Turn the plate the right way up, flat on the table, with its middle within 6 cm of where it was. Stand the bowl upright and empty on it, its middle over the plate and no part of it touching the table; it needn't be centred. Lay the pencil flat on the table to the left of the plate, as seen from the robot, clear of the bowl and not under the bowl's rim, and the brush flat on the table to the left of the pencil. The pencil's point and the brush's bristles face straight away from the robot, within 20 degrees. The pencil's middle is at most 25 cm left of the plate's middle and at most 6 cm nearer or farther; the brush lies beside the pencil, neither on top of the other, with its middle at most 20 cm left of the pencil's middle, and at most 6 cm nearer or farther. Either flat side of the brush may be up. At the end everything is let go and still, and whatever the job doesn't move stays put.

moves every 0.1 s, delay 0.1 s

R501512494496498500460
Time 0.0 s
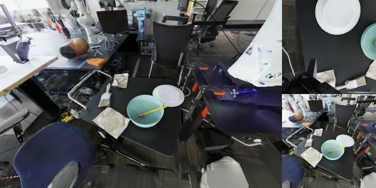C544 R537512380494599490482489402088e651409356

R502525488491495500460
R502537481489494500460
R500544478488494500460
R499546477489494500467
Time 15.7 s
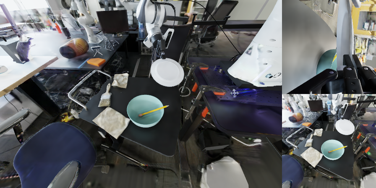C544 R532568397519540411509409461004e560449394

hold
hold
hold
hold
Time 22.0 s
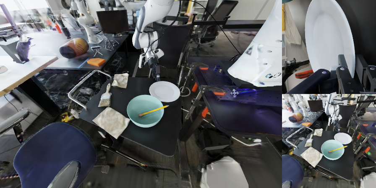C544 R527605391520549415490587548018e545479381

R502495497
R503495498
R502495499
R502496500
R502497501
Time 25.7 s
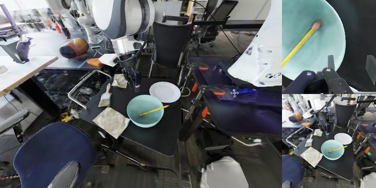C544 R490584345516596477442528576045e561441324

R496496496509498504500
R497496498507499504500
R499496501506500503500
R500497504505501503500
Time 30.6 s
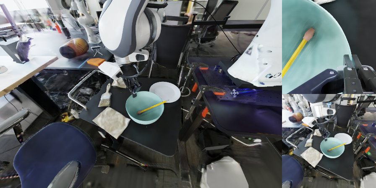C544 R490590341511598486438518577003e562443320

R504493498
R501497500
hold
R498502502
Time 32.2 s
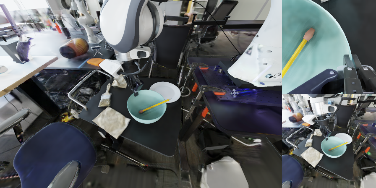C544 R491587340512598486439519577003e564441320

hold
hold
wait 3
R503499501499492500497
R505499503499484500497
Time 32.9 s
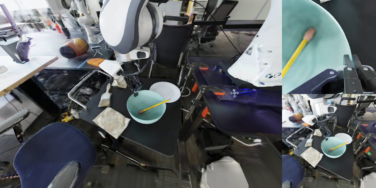C544 R491588340512598486438519576003e563441320

R508499505499477500497
R511498507499474500497
R513498507499472500497
R515497508499471500497
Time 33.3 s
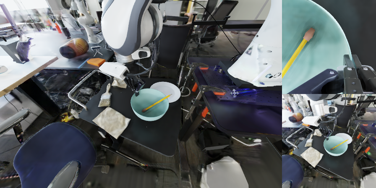C544 R492588342515598489425519563003e563441320

R519496509499471500497
R522496510499471500497
R524495511499471501497
R525493512498471502497
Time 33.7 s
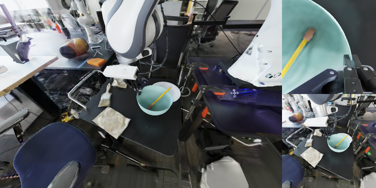C544 R496589345520598494411520540003e563441321

R525492512498471502497
R526492512498471502497
R526491512498471502497
R526492511498471502497
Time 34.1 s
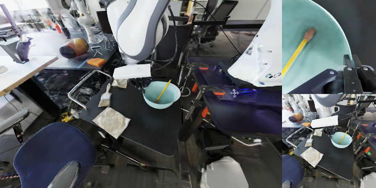C544 R501590349521598499403521513003e564439322

R526492511499471502497
R526492511499471502497
R526492512499470502497
R527493512498470502497
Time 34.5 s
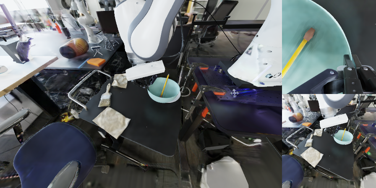C544 R508590353521598505404521483003e566436323

R526494511498470502497
R525496511498471502497
R522502510498475502497
R520506508498481502497
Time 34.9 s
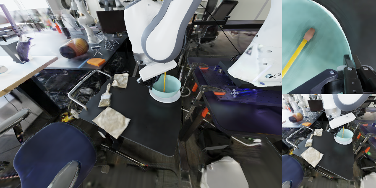C544 R512590356519598509411521460003e567434325

R517507507499486502497
R513507506499490502497
R509507505500493502497
R506507504500496502497
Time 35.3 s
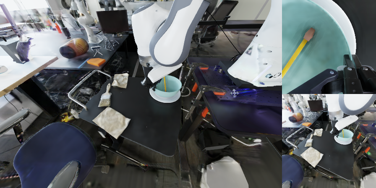C544 R516594357518598510417520449003e566434327

R505508505501497502497
R504508506501497502497
R504509506501498501497
R503510506
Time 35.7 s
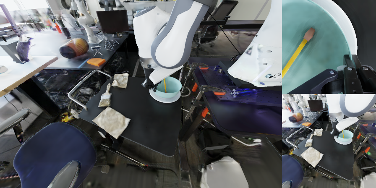C544 R517595357518598510417520447003e565435327

R502509505
R502508505
R503508505
R503508505
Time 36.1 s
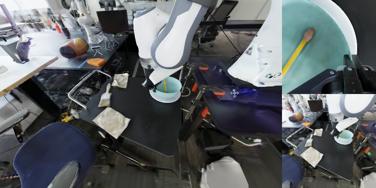C544 R517596357517598509417520447003e564435328

R503508505
R503508505
R503508506
R503508506
R503508506
R501504503
R500500500
R500500500501498501532
R500500500501498501532
R500500501501498501529
R500500501501498501519
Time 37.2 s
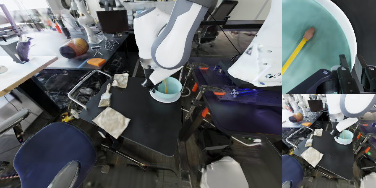C544 R517596356517598509418520447026e564435328

R500500502502499501509
R499500501
R500499501
R500499502
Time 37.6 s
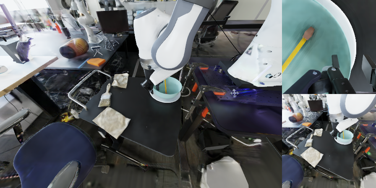C544 R517596356517598510418520446035e564435327

R501499502
R501499502
R501499501
hold
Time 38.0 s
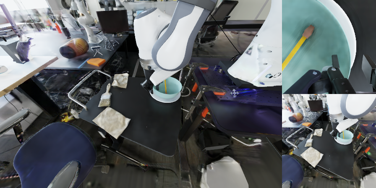C544 R516596357516598511418520446035e565435326

R500486499
R498472499
R504461502501504502505
R513454504502507503505
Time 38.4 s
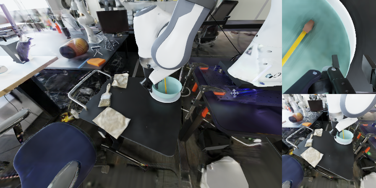C544 R515594359515598513418519447036e566434325

R526461507505513504500
R534472509507517506500
R537483511509519507500
R536491513511520509500
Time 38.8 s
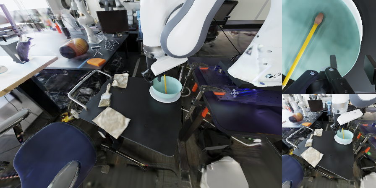C544 R519584363511598518410517459040e574428323

R533494513511520509500
R528495512510519509500
R522496509508515507500
R517498509507514507500
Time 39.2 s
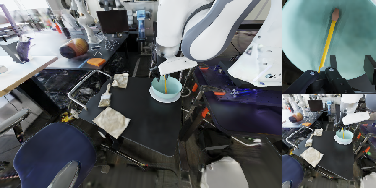C544 R529583367506596528403512480040e580427317

R513499509507513506500
R511500508507512505500
R509500507507511505500
R508501507508511505500
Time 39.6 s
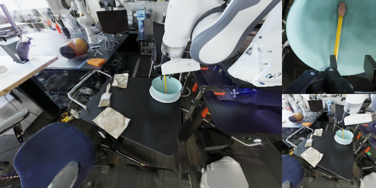C544 R532582369505594533401508492040e583428313

R509501507508512506500
R509501507509513506500
R507501506507510505500
R504501504505506503500
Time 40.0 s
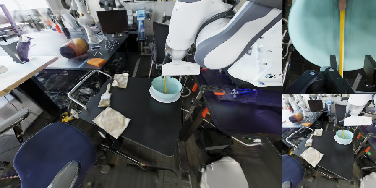C544 R534582371503592539400502504040e585431307

R502501503503503501500
R501501502
hold
hold
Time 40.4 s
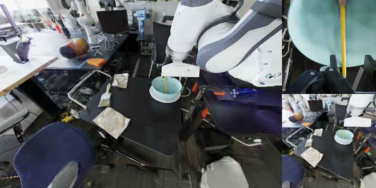C544 R535582372503591542400500507040e587433304

hold
hold
R500501499
R500501499
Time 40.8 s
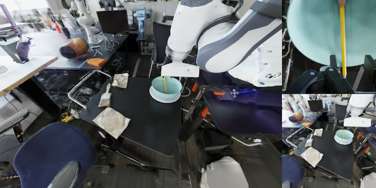C544 R535582372503591542400500508040e587433304

hold
hold
hold
hold
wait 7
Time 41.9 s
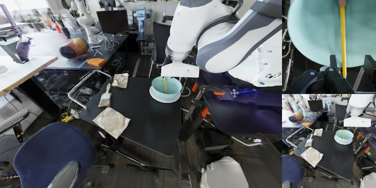C544 R535582372503591542400500507040e586433304

R502515502500496500500
R503526504500492500500
R502526506500492501500
R499525512500493501500
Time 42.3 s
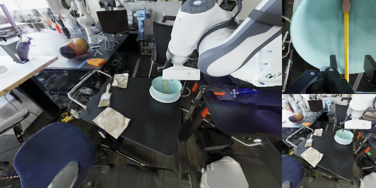C544 R536586371503591542400501505040e584435305

R496521514500495501500
R494519512500497502500
R493516511500497502500
R494513509500497502500
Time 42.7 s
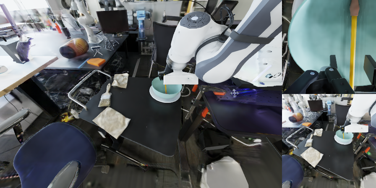C544 R537593373503591542400502502040e575439308

R494509508500497502500
R495507507500497502500
R495506507500497502500
R495506507500497502500
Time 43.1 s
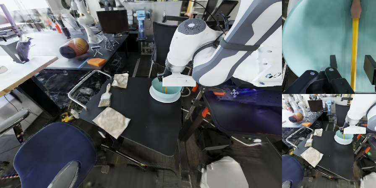C544 R537597375503591541400502502040e570442309

R495507508501497502500
R495505508501497502500
R495502507501497502500
R495500505500497501500
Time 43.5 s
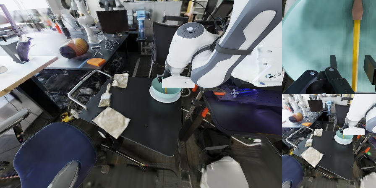C544 R537599376502591542400502502040e568444311

R495498504500497502500
R495497504500497502500
R496497504500497502500
R498497504
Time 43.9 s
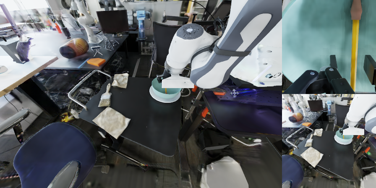C544 R536600376501591542400501501040e567445311

R500497503
R501498501
R502498499
R502498498
